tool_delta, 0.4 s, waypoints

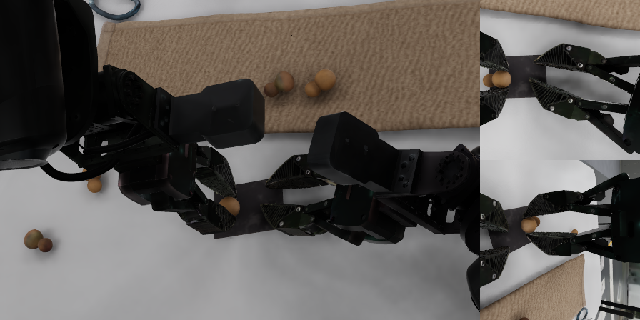R -258 700 290, -87 40 27, 29 0 96, 20. L -306 688 281, 6 100 -2, -2 -1 -100, 22. Camera 710, -36 84 41, 92 39 0

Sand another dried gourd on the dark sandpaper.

R490497500501497501499 L503498501501494499528
